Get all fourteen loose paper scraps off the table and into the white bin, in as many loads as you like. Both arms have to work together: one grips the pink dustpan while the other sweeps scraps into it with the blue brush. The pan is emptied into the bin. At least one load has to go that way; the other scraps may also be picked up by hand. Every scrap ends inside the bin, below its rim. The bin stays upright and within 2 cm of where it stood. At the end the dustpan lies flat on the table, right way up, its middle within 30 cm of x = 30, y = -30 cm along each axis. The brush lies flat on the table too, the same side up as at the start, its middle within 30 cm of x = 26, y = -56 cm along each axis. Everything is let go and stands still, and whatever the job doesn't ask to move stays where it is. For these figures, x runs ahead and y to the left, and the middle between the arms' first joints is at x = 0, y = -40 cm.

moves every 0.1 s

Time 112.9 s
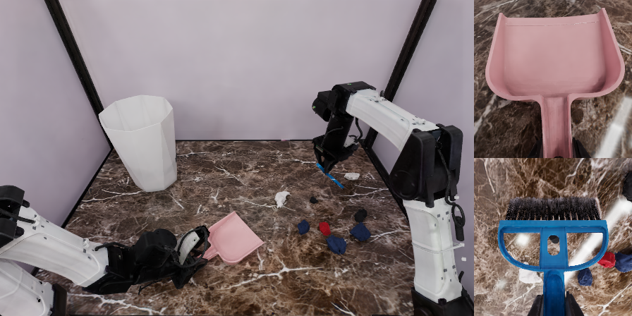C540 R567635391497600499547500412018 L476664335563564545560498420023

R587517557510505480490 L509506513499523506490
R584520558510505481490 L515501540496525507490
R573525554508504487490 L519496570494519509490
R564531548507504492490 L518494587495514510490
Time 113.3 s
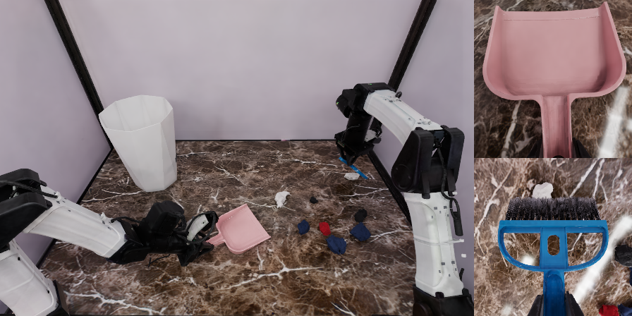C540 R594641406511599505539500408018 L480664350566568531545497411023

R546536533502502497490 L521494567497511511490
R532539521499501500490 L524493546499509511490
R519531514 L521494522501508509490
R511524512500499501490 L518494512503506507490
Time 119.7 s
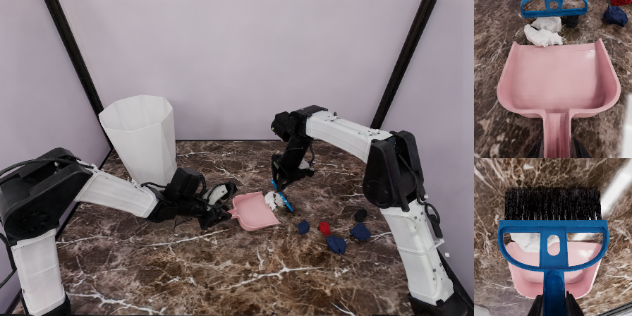C540 R530648383473596488538499407018 L492658369571564530537502407024

R465493483499503502490 L491513491494500507490
R466494485499503501490 L492513492495500505490
R469497484498503500490 L493512492495500504490
R470501484497503500490 L494512493496500504490
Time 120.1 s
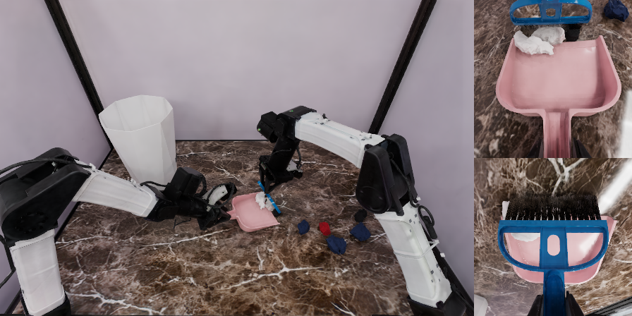C540 R521646380472595490538501407018 L491659368570566529537502407024

R473501483497503499490 L495510494496500503490
R473500482497503499490 L497507496
R471499481497502499490 L498505497
R468499480497502500490 L498505497
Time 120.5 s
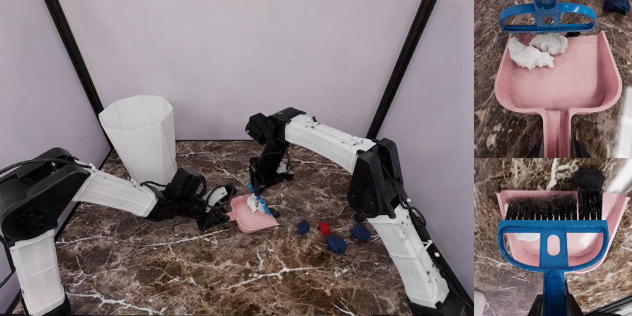C540 R512645377472595491538502407018 L490660368568567528537501407024

R472500483497501500490 L499505497
R480500486 L499505498
R490500491497502499490 L499505498
R497501493497502499490 L499505498
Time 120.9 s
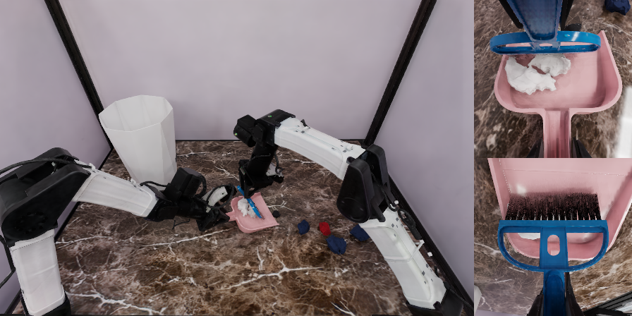C540 R505645375471595490539503408018 L490660368568567528537501407024

R500501493497501498490 L499505498
R500501492497501498490 L499505498
R508498493497500498490 L503498501501500497490
R515496494497499498490 L508491504503500494490
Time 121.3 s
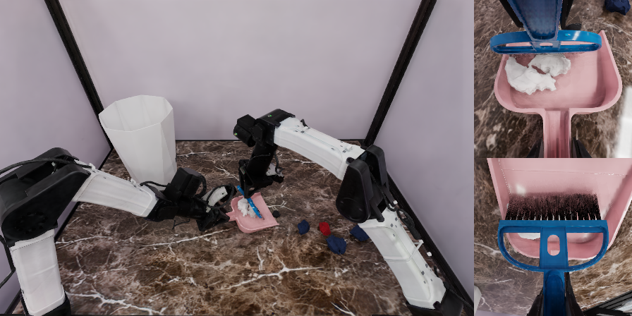C540 R505645375471595490538502408018 L490660368568567528537501407024

R529489499496499498490 L506492504505500490490
R543482504496499497490 L505492503507500487490
R554474512498500497490 L499501499505500487490
R560470517499501497490 L495506496503501488490
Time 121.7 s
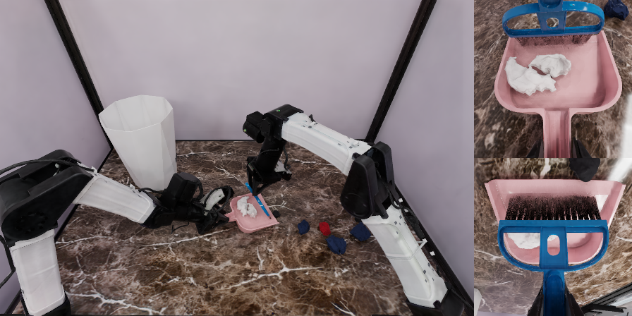C540 R514643377471595486538498407018 L490661367572562532539502408024

R549470515501501499490 L497505496502502491490
R535469511503500500490 L499504497501502494490
R519472504505499501490 L500503498500502497490
R509474500505498502490 L500503498
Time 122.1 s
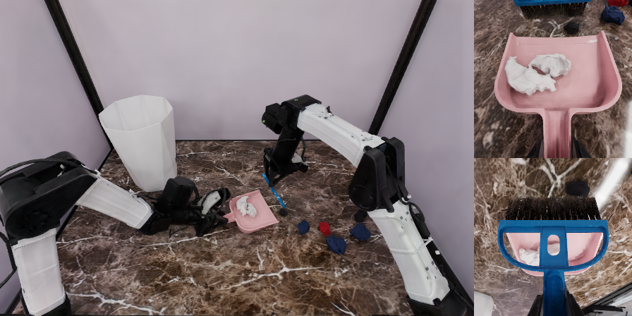C540 R524640382472595486535496406018 L489661366575558533539502408024

R506479497504498501490 L500503498
R506482497503498501490 L500503498
R505485497503498500490 L500503498
R505485497503498500490 L500503498
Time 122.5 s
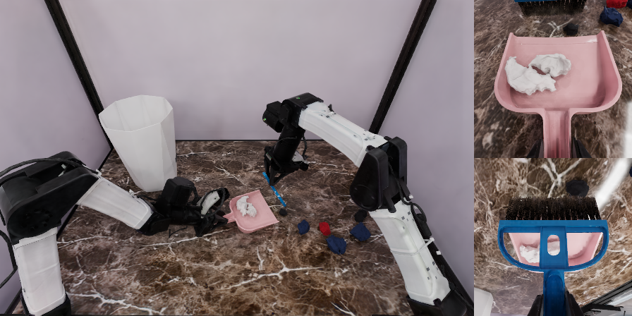C540 R524638382472595487536497407018 L489661367576556532538501408024

R504485498503499500490 L500502498
R503488498 L500502498
R502495499 L500502498
L500502498
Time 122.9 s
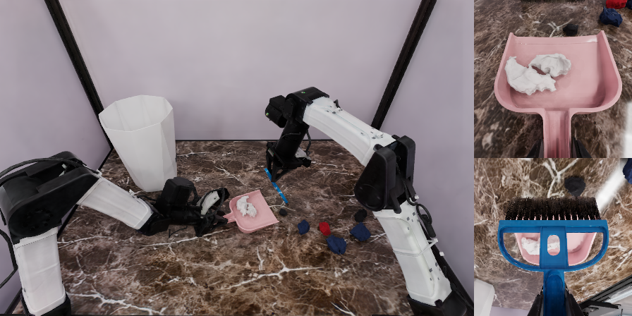C540 R525634381471595489537500407018 L489661367576556532538501408024

R501504501 L500502498
R500505501 L500502499
R500505501 L500502499
R499504500 L500502499
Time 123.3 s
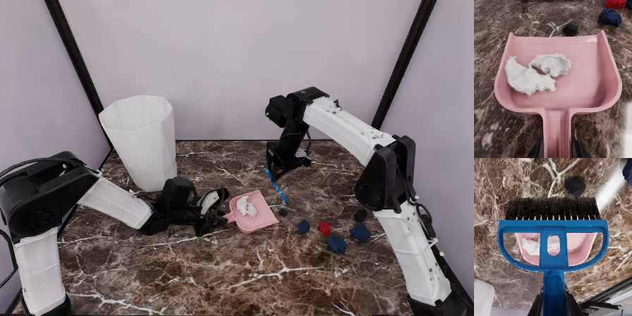C540 R525634381471595489537501407018 L489661367577556532538500407024

R500504500 L499502500
R499504500 L499502500
R500504501 L499502500
R500504500 L500502500
R500504501 L499502500
R506502507502499502490 L497507497498499504490
R513499513506498503490 L495511495496499507490
R523510511505499503490 L495511493495499510490
R532511510505501503490 L496511491493499513490
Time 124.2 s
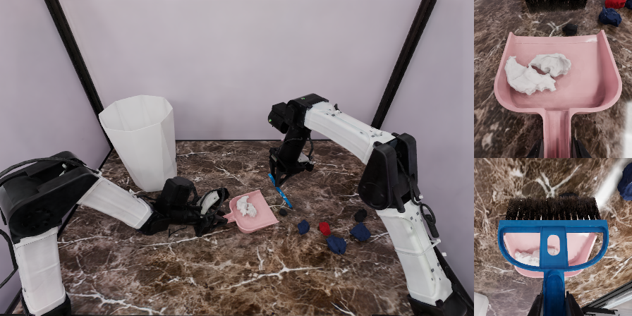C540 R530640381474595486538497407018 L489661367576557531537500407024

R525514506505501503490 L498510489493499514490
R513517504504500503490 L499510487493499516490
R501516503504499503490 L501509486494499514490
R497513502503499502490 L502507485494500513490
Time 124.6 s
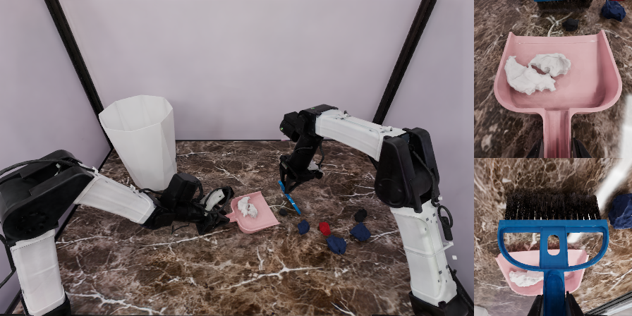C540 R536646380473595486536496407018 L491661367572562530538501408024

R498505503504499501490 L501507486494500511490
R499501503503499501490 L500506486495501509490
R499499502 L499506487495500508490
R499498502502500500490 L498506488496501507490
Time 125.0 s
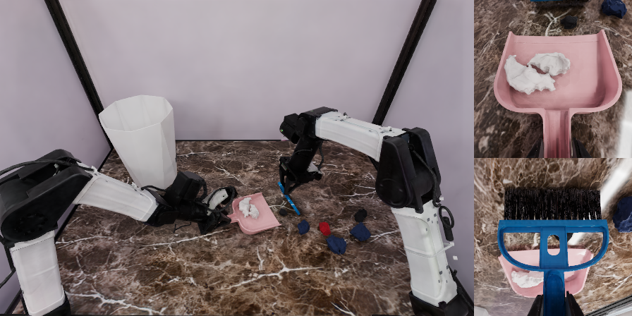C540 R536648380472595487536497407018 L492660366569566530538501408024

R496498500 L498506488496501506490
R493498498501501500490 L497506488496501506490
R485497495 L498506488496501506490
R477496491 L498506488496501506490
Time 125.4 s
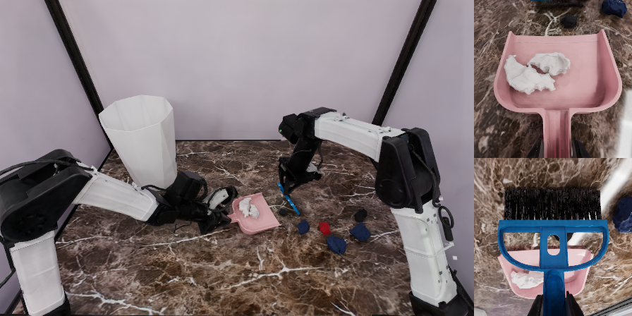C540 R535648380473596487537498407018 L492660366569566529538501408024

R469495488 L498506488496501506490
R464495487 L497506488496501505490
R465494489501503502490 L497506488496501505490
R467495492501503502490 L497506488496501505490
